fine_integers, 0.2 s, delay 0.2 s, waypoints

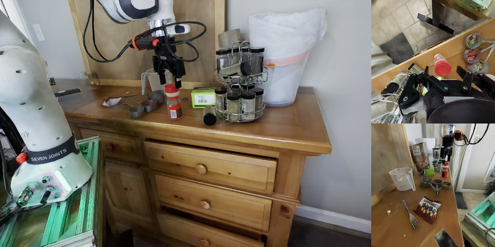R 387 117 129, 1 0 -100, -36 93 -1, 88. Camera 212 -599 351, 26 85 -46, 94 -33 -9
38747,11652,12914,-5767,30768,-98,8779

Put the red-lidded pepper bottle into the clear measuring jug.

39169,11726,10948,-5662,30904,-2,7604
